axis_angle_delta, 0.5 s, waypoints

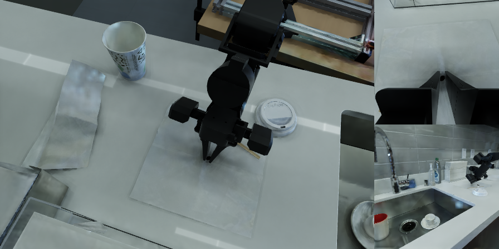R 535 -263 23, 54 -25 -80, -43 -90 0, 6. Camera 720 -320 516, -46 3 -89, 3 100 2

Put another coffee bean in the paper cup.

position: 0.1 -0.1 2.1; rotation: -0.46 -0.88 0.05 0.9; gripper: 0.4
